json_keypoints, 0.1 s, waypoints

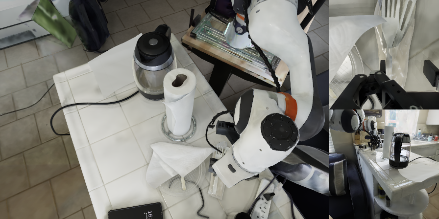R 755 261 26, 6 0 -100, -38 93 -2, 60. Camera 966 168 725, -37 -26 -89, -57 82 1
{"arm": {"points": [747.7, 260.9, 145.9, 770.3, 224.3, 27.0, 740.0, 298.3, 25.3]}}

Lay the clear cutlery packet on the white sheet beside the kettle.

{"arm": {"points": [747.7, 241.9, 145.1, 763.0, 204.3, 25.2, 733.3, 278.8, 24.9]}}
